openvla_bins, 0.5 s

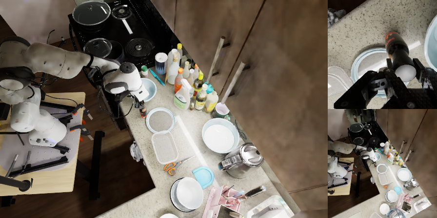R -134 -27 1256, 8 48 88, 9 -88 47, 38. Camera 1185, 2 -47 -88

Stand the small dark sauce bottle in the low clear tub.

134 114 83 128 130 132 0
